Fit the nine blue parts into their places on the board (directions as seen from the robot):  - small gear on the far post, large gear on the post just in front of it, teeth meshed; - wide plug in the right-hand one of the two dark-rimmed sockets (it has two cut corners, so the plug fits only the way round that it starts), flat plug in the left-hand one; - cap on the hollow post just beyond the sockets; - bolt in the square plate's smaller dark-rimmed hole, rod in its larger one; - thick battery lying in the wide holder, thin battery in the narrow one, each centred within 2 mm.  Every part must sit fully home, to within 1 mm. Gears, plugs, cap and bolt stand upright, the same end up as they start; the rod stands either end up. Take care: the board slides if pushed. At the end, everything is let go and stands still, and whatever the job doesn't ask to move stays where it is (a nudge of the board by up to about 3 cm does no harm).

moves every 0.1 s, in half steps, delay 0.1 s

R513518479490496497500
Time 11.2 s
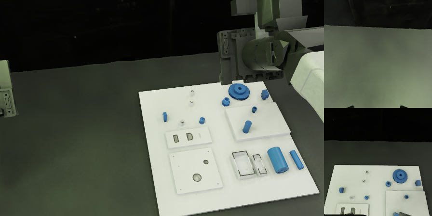C551 R544620371485570570598503519072 L420623349486572568598501520073

R525538459478492495500
R531548447472490495500
R542562435461492491500
R549572428451492490500
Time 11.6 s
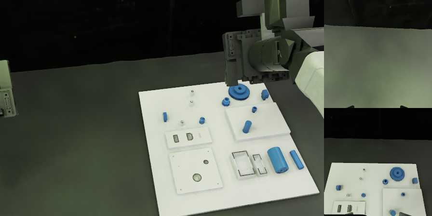C551 R548621370485572568598502519072 L420623349486572568598501520073

R556580424443494489500
R559584427439494488500
R559580431437494488500
R559572433441492489500
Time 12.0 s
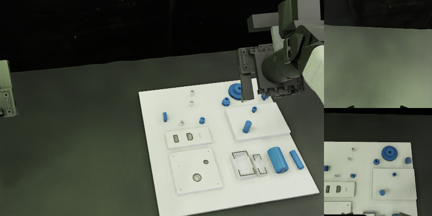C551 R557630363490585552599501517072 L420623349486572568598501520073

R561566433443492489500
R559562433445494489500
R541546445455494492500
R536540454461494493500
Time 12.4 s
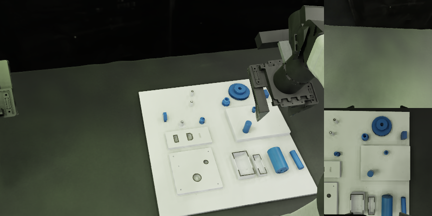C551 R567639357494595532599500517072 L420623349486572568598501520073

R535536464467494494500
R538538468468496494500
R532532470470496494500
R524528467474498495500
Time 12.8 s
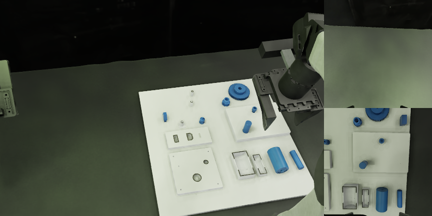C551 R571643354495598521598501517072 L420623349486572568598501520073

R518522466478498495500
R519520464480500498500
R517524462478500497500
R517528460476500499500
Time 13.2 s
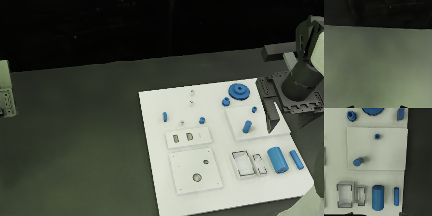C551 R574645354497598519599500517072 L420623349486572568598501520073

R513532457476500499500
R512532455476500501500
R507530457476500501500
R503528458478498501500
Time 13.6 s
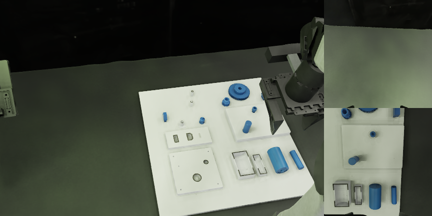C551 R576645353497598518599500516072 L420623349486572568598501520073

R501528460478498501500
R501526460478498501500
R501526462478498501500
R501526462478498501500
R500522464480498500500
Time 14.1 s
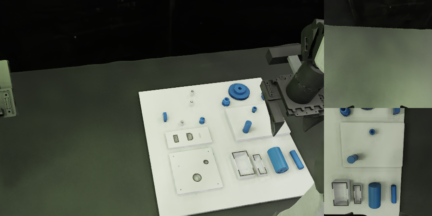C551 R576647351497599513599501516072 L420623349486572568598501520073

R501512474486500498500
R501504488
hold
hold
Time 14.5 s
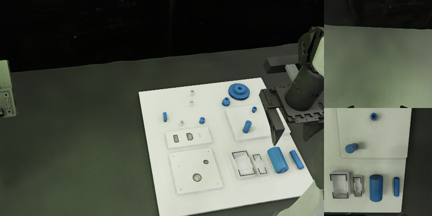C551 R576649348497600507599502516072 L420623349486572568598501520073

hold
hold
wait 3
R501520524512500499478
R504540547522502499478
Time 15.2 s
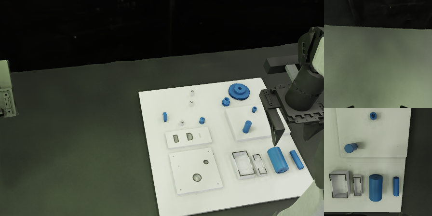C551 R576649348497600507599502516067 L420623349486572568598501520073

R503544555525502497490
R502550547520500498510
R500552536516500500500
R495554522512500501500
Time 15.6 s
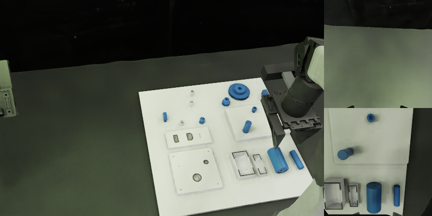C551 R577658349498599510599500516051 L420623349486572568598501520073

R494548517510500501500
R495528524512500501500
R495520526510500501500
R495518522510500501500
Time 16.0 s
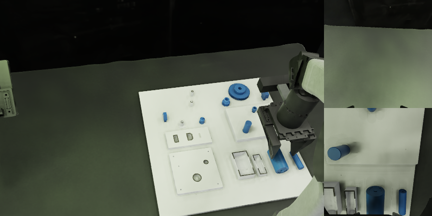C551 R576664348498600508599501516051 L420623349486572568598501520073

R492520515506500503500
R491520509
R493516511504500502500
R493516511
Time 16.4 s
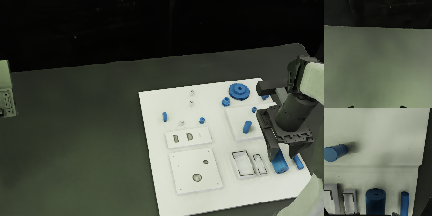C551 R576666347497600507599502516051 L420623349486572568598501520073

R493516511506500503500
R493514511506500503500
R494508517506500503500
R493504521508500501500
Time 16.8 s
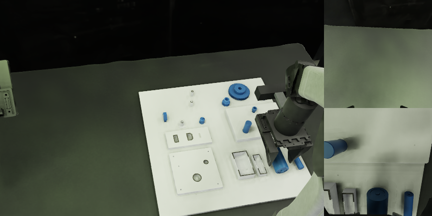C551 R576669345497600505599502516051 L420623349486572568598501520073

R495502522510500501500
R495500524510500501500
R495500522510502501500
R494500519508500501500
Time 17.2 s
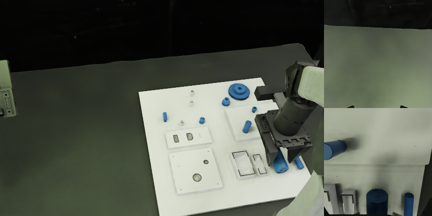C551 R576669346497600505599502516051 L420623349486572568598501520073

R494498513506500501500
R497498508
R498498504
hold
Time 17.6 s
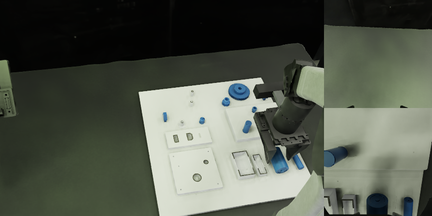C551 R575669348497600508599501516051 L420623349486572568598501520073

hold
hold
R500498500502500502469
R500498500502500502469
R500498500500500502482
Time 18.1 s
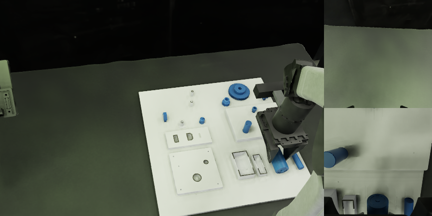C551 R575669348497600508599502516034 L420623349486572568598501520073

R502498500500500500491
R502498500500500500491
R502498500500500500491
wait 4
R488478480490510499490
R479456461480518498490
R454444464480518498490
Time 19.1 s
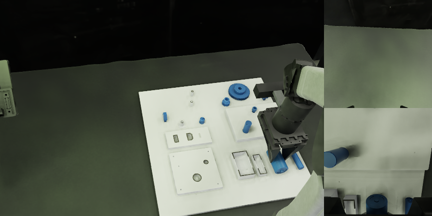C551 R574669347496600507599503514029 L420623349486572568598501520073

R432440476484512496490
R435448484489508495490
R440462493493504493490
R454474500495502491490
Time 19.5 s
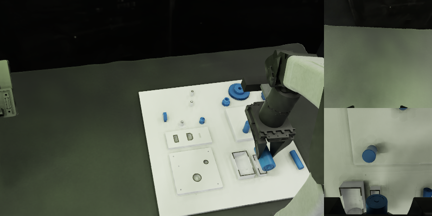C551 R563662346495600501599505512029 L420623349486572568598501520073

R459480505499500492490
R467484508501498492490
R477488507499500492490
R490492503499502492490
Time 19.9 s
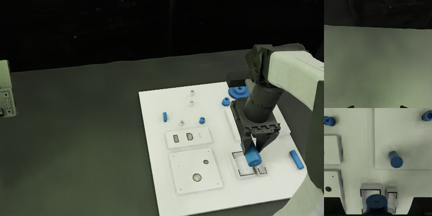C551 R555660348495600503599505515029 L420623349486572568598501520073

R496498498495502491490
R501506490493502491490
R502512486491500491490
R502516484489498491490
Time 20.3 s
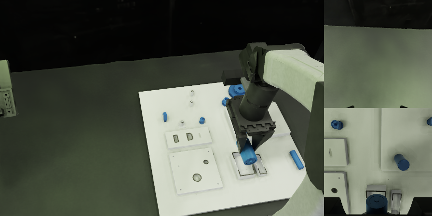C551 R553659348495600503599505515029 L420623349486572568598501520073

R500520480487498490490
R501522478487498490490
R504518480489500491490
R508516481491500491490
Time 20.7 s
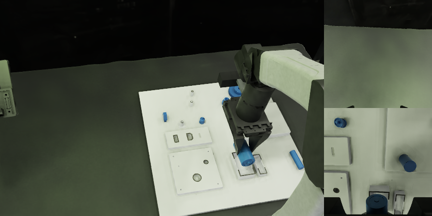C551 R552660348495600501598505517029 L420623349486572568598501520073

R510514483491502491490
R510514483491502491490
R510514485491502491490
R510514485491502491490
R508512485493500491490
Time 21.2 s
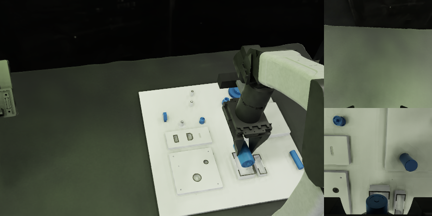C551 R553661347496600500599504516029 L420623349486572568598501520073

R505506489495500493490
R503502494
hold
hold
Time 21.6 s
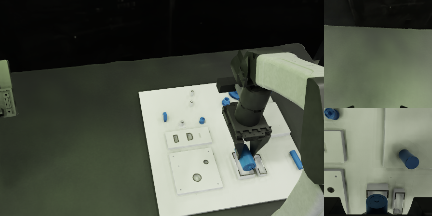C551 R553662346499600498599501516029 L420623349486572568598501520073

hold
hold
R500506496492500501490
R503516494486502500490
R502516496486502500490
